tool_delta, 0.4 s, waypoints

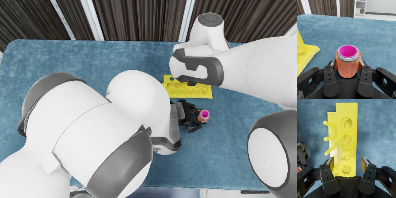R 168 757 420, 0 100 -1, 1 1 100, 54. L 220 830 262, 87 45 17, 19 -1 -98, 41. Camera 859, -1 92 39, 100 1 0

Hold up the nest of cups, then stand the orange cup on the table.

R509489448500500524501 L539502464500500500460
